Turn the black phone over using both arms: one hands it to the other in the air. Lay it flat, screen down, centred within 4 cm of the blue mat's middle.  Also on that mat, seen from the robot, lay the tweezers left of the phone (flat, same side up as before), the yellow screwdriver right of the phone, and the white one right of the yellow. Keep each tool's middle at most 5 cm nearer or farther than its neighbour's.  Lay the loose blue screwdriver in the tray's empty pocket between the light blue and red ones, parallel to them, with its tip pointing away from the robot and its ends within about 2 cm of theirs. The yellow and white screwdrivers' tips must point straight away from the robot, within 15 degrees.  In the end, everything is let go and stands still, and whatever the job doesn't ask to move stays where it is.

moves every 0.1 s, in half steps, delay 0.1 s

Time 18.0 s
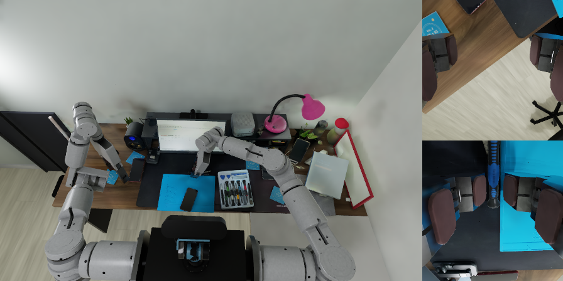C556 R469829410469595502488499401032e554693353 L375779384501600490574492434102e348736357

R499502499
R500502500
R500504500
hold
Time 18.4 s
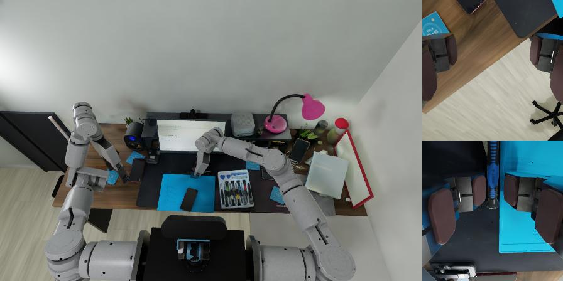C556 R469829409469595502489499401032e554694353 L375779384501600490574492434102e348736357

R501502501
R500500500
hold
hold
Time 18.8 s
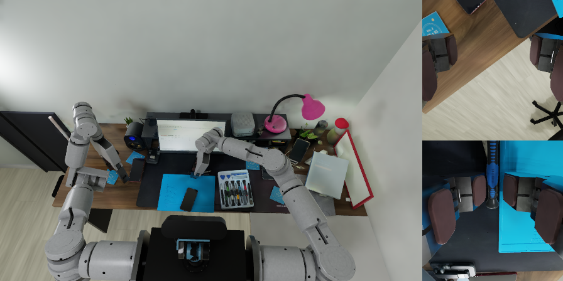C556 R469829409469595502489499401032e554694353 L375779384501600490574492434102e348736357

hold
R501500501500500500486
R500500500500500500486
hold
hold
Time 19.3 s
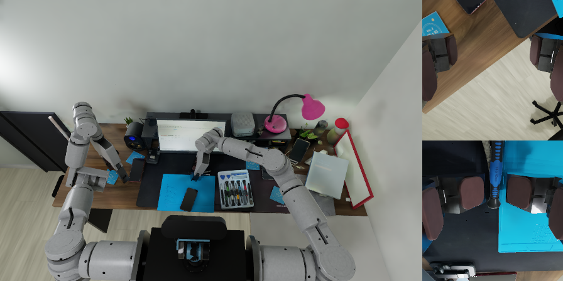C556 R469829409469595502489499401017e554694353 L375779384501600490574492434102e348736357

hold
hold
hold
hold
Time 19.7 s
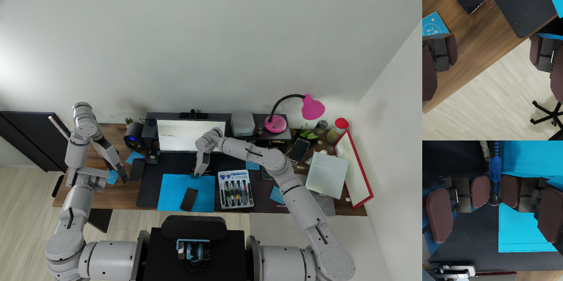C556 R469829409469595502489499401017e554694353 L375779384501600490574492434102e348736357

hold
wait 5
R500494500
R500488500
R500478500
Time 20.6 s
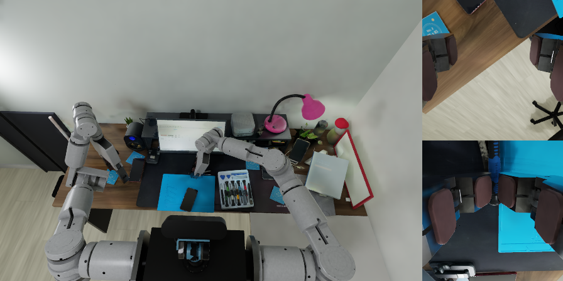C556 R469829409469595502489499401017e554693353 L375779384501600490574492434102e348736357

R500470500
R500460500
R501454501
R500472503
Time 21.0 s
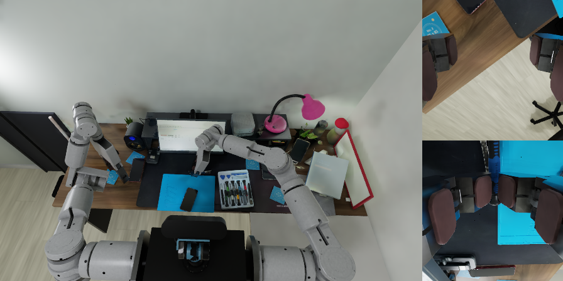C556 R469822409470595502489499401017e555690352 L375779384501600490574492434102e348736357

R499492501
hold
hold
R507498496500496500500 L511504500500498500493
R513496493500492500500 L521508502500498500493
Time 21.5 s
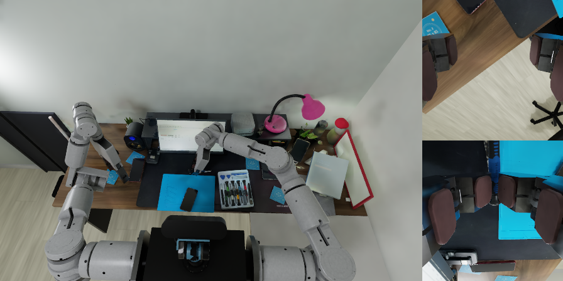C556 R469820409470595502489499401017e555688352 L375779384501600490575493434096e348736357

R517496492500490500500 L527510502501498499507e479488496
R511496494500492500500 L521508502e462480493
R510496496500494500500 L511508500501498501500
R510496493500492500500 L518508502501496501507
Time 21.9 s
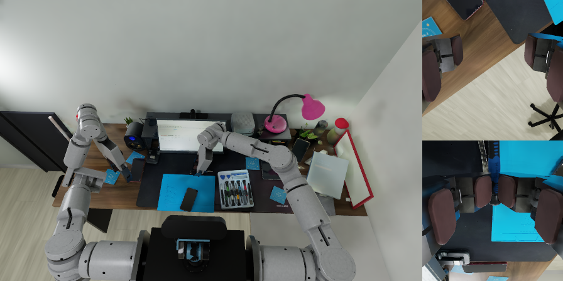C556 R472819408469595500495499400017e558687353 L380781385502600491576493435094e345735357

R514496492500492500500 L527510502e492490500
R513496493500492500500 L528510503501498501500e484486498
R514496494500492500500e503488497 L521508502501496501505
R513496493500492500500e501486496 L524508502
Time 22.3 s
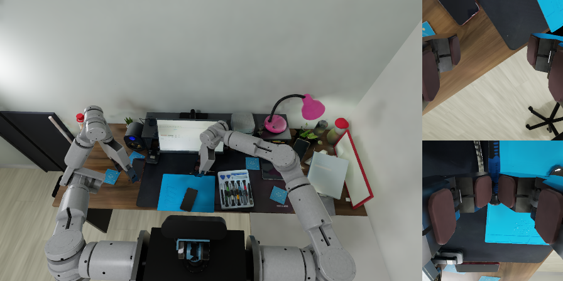C556 R474818405469595498501498400017e560686353 L385783385501600492577494437096e344734357

R511496497501494499500 L518508502501498499500
R509496497500494500500 L518508502503498500506
R511496494500494500500 L524508502501496501500e503498503
R511498494500494500500 L527510502e504496504
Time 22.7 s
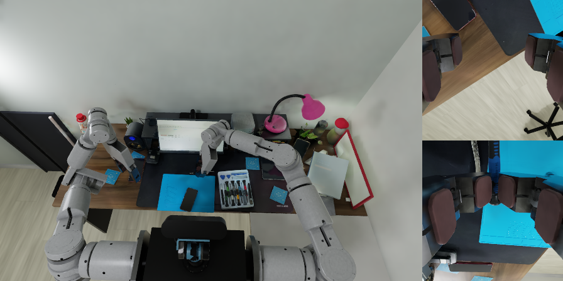C556 R477818405470595497506499400017e561685353 L390785386502600494578495438094e346734358

R511496494500492500500 L524510502500498500500
R510496493500492500500 L527510502501498499500
R510498493500494500500 L527510502501496499500
R511498494500494500500 L527510502
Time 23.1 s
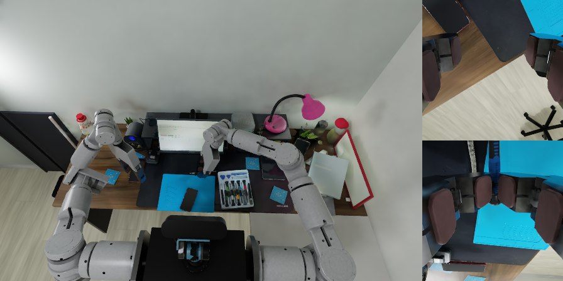C556 R479817403470595495511498401017e563684353 L395786386502600494580495440096e348734358

R509496497e499490496 L521508502
R507496496500494500500e497488494 L521508502503498500500
R513496496500492500500 L524510502
R511496494500492500500 L527510502500498500500
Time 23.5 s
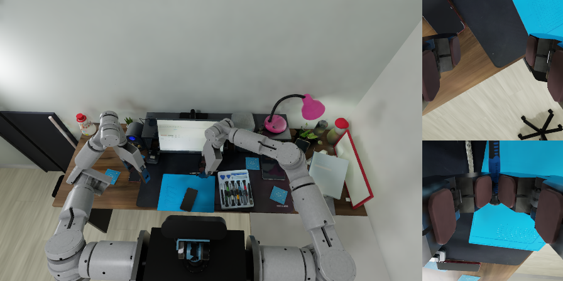C556 R481816402470595494516498401017e564683353 L400788387502600496581495441094e351736359

R511498494500494500500 L527510502500496500505
R510496493500494500500 L527510502
R511496494500492500500 L527510502503496500500
R511496494500492500500 L527510502503496500506e525516503
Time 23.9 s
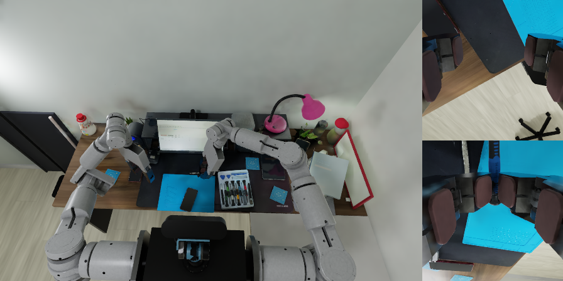C556 R483816401470595492521498402017e566682353 L405790387503600496582496443095e354737360

R509498497 L523508500e525514503
R509498494500494500500e499488496 L524508499
R510496493500492500500e500488494 L524510502501496499506
R514496497501494499500 L527510502
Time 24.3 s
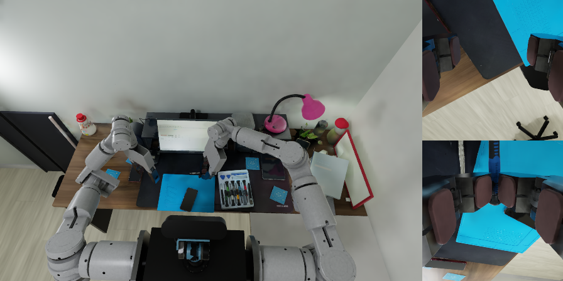C556 R485815399471595490526498403017e567681353 L411792388503600498583496445096e359739361

R510496496501494501500 L527510502501498501500
R511496494500492500500 L527510502501498501507
R511498494500492500500 L527510502501496499500
R509496494500494500500 L527510502
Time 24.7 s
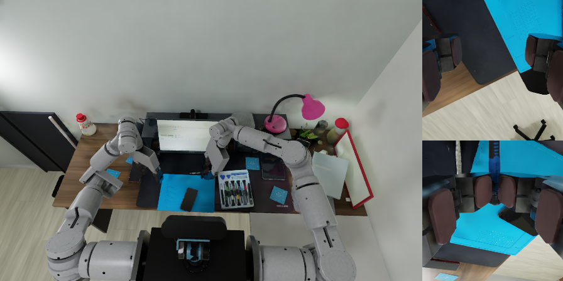C556 R488814398472595489531499405017e568680353 L416794388503600499585497447094e362740361

R509496494 L523508500500498500505
R509498494500494500500 L523508500
R510498493500492500500 L524510502503498500500
R511496494500492500500e499490496 L527510502503496500500e527514499
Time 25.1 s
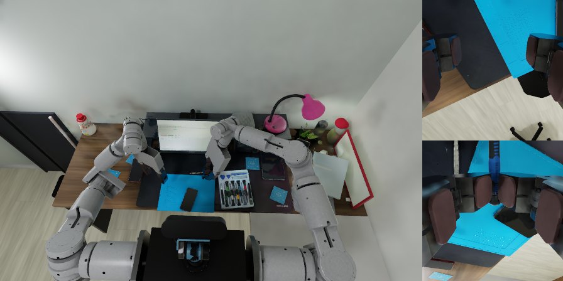C556 R490814397472595488535498406017e569680353 L421796388503600500585497448096e366741361

R511496494500492500500e499488496 L527510502e528512500
R513496499500494500500 L528510500500498500500
R510496493500494500500 L527510502500496500500
R510498493500494500500 L527510502501496499500
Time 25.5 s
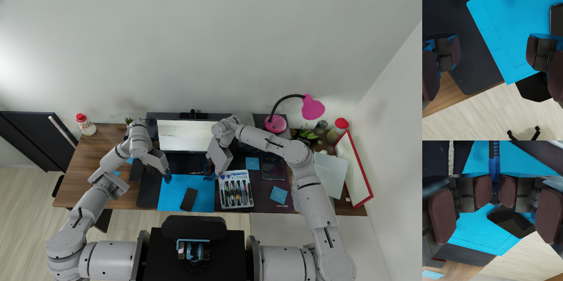C556 R492813396473595486540498408017e569679353 L427798389503600501587498450094e370743361

R510498496500494500500 L521508502501498499505
R510498496500494500500 L520508500501498501500
R509498494501494501500 L525508500
R509496494501494501500 L528510500501498499505
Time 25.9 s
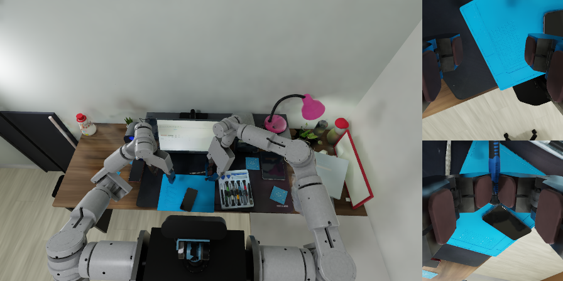C556 R494813395473595485544499410017e571678353 L431800389503600502588498452095e374744361

R511496494500492500500e497492497 L527510502
R511498494500492500500e494494497 L527510502500496500500
R513498496500494500500 L527510502501496501507
R511496494500494500500 L527510502503498500500
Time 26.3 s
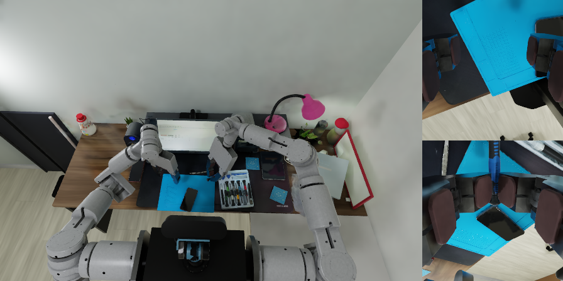C556 R496812394473595484549499413017e572677352 L437802390503600503589498454096e377745361

R509498494500494500500 L523508500
R509498494500494500500 L523508500500496500506
R509498494500494500500 L524510502
R511500494500492500500 L527510502501498499500
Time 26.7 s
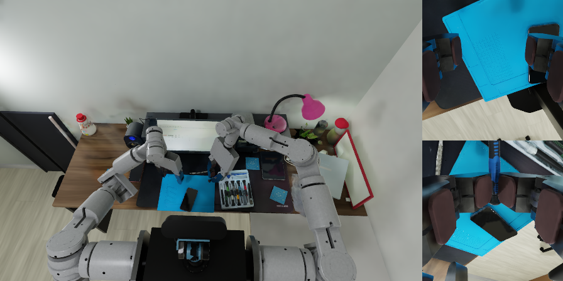C556 R498812392474595483553499415017e573677352 L442804390503600504590499456094e381745361

R511500494500492500500 L527510502503498500500
R509498494500494500500 L527510502501496501500
R511498494500494500500 L527510502
R511498494500492500500 L527510502501498499500
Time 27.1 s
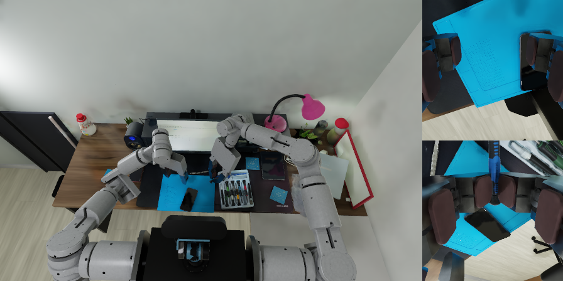C556 R500812391475595481557499418017e574676352 L448806391503600505591499458096e385746361

R509498494500494500500e496492496 L523508500e520510495
R509500494500494500500e496492496 L521508499500498500500e523508495
R514500494501492499500 L525510500500496500500
R513500493500492500500 L527510502
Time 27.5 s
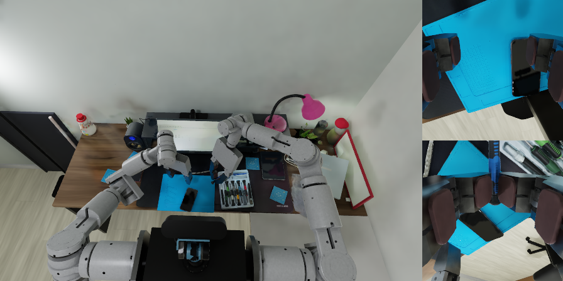C556 R502811390476595480561499421017e575676352 L453808391503600506591499460094e389747360

R513500493500492500500 L527510502503498500505
R514500492500492500500 L527508502503496500500
R514500492500490500500 L527510502
R513500493500490500500 L527510502500498500506
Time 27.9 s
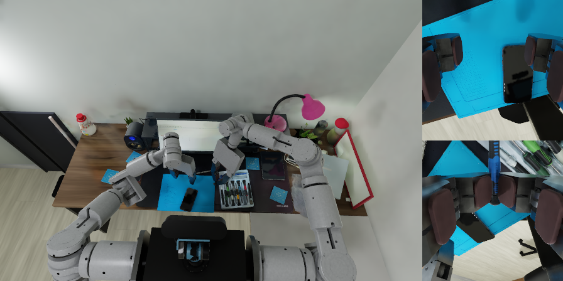C556 R505811388478595479566499425017e576675352 L458810392503600507592500462095e393747360

R509500494500494500500 L520508500
R514502492500492500500 L520506500501498499500
R521502487500486500500 L524508502503496500507
R523502486500486500500 L527510502
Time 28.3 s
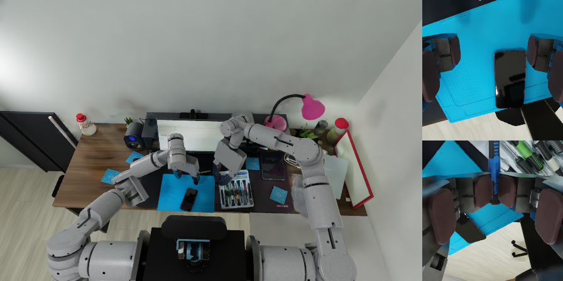C556 R508812386479595477571499430017e577675352 L463811392503600508593500463096e396747359

R521504487500486500500 L527510502500496500500
R523504489500486500500 L527510502501496499505
R513502493500492500500e497492497 L516506499
R514502492500490500500e496492496 L510504499
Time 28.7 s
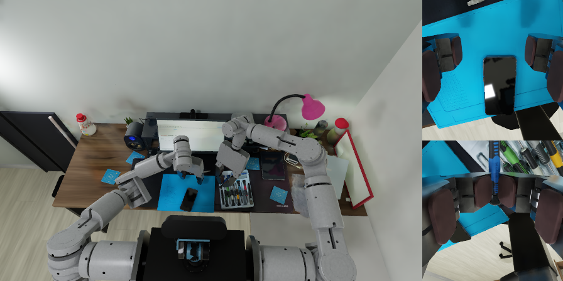C556 R513812384481595475578499437017e579675352 L468813392503600509594500466093e400747359

R523504489500486500500 L510504502
R524506488500486500500 L511504500
R524506485500484500500 L511504500501498501500
R523504486500486500500 L511504500
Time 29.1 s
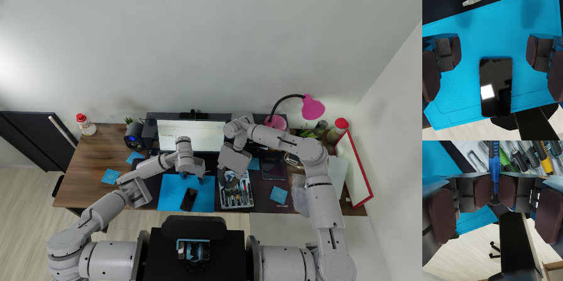C556 R516813381484595474584499446017e580674352 L470814392503600509594500466096e401747358

R521504487500486500500 L507502501
R521504487500484500500 L501500501500500500505
R524504488500486500500
R526506486500486500500
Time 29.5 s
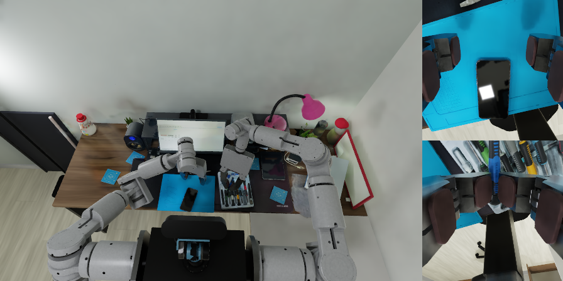C556 R521814379487595472589499455017e582674352 L471815392503600510594501467094e402747358

R523504486500486500500 L500500500500500500505
R521504487500486500500
R521504487500484500500
R523506486500484500500 L500500500500500500507
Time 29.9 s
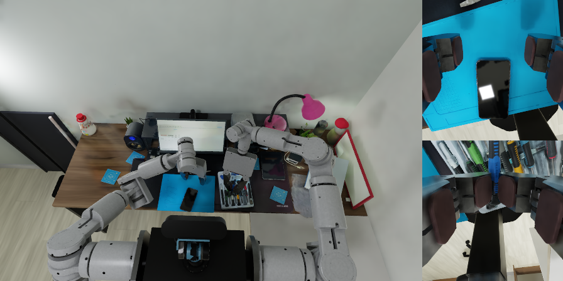C556 R526815376490595471594500465017e585674352 L471815392503600510594501467095e402747358

R526506486500486500500
R524504488500486500500
R521504487500486500500 L500500500500500500505
R520504489500486500500
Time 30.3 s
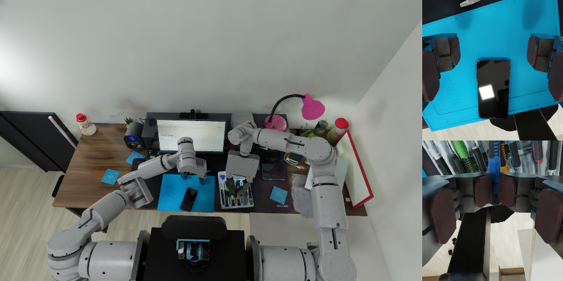C556 R531816373493595470597500476017e587674352 L471815392503600510594501467095e402747358

R520504489500488500500
R517504489500490500500 L500498500500500500505
R517504492500490500500
R514504492500490500500
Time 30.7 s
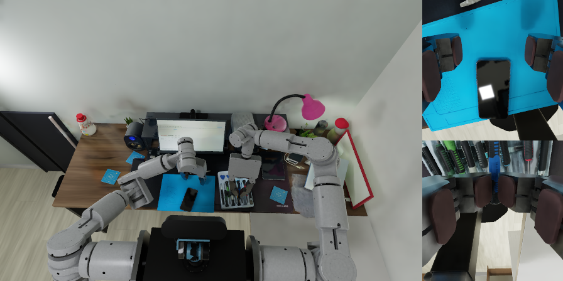C556 R535817370496595469599500485017e589673352 L471815392503600510594501467094e402747358

R510502493500492500500
R511502494500494500500
R511502494500494500500
R511502494500494500500
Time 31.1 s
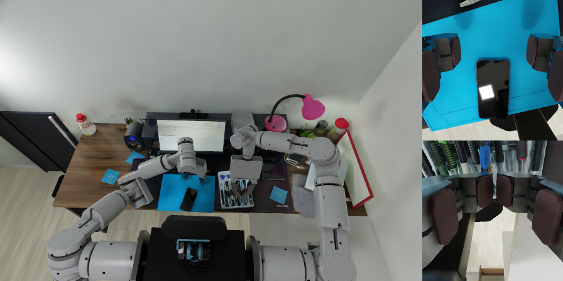C556 R537817369497595469600500490017e590673352 L471815392503600510594501467096e402747358

R509502494500494500500
R507502496500494500500 L500502500500500500505
R507502496500494500500
R507500496
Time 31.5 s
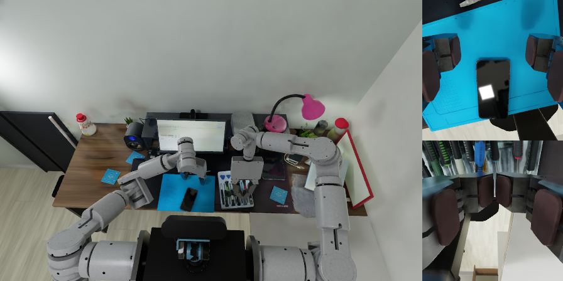C556 R539818368499595469600500495017e590673351 L471815392503600510594501467093e402747358

R506500497501496501500 L500500500500500500506
R506502497
R506500497500498500500
R504500499500496500500 L500500500500500500507
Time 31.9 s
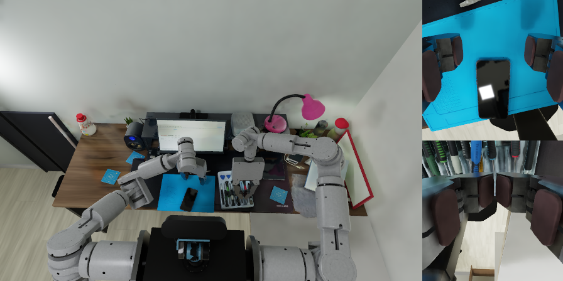C556 R540818367499595469600500497017e592672351 L471815392503600510594501467094e402747358

R504500499
R503502497
R503500497500498500500 L500500500500500500505
R504500499
